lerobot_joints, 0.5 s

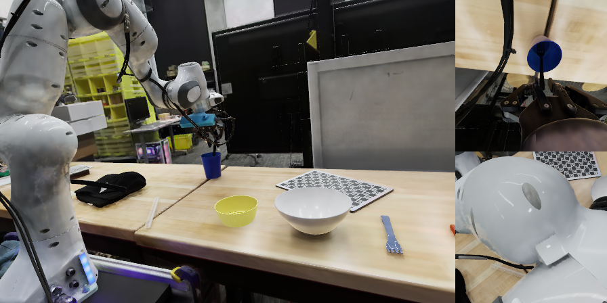R joints -12 19 4 -117 5 158 -15, 683 -87 130, 37 1 -93, -2 100 1, 32. Camera -374 -594 371, 89 38 -23, 36 -92 -13
{"j1.pos": -11.6, "j2.pos": 19.2, "j3.pos": 3.8, "j4.pos": -117.1, "j5.pos": 5.5, "j6.pos": 158.4, "j7.pos": -14.6, "grip.pos": 36}

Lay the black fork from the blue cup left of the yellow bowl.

{"j1.pos": -11.7, "j2.pos": 20.4, "j3.pos": 3.9, "j4.pos": -115.9, "j5.pos": 5.6, "j6.pos": 158.4, "j7.pos": -15.7, "grip.pos": 36}
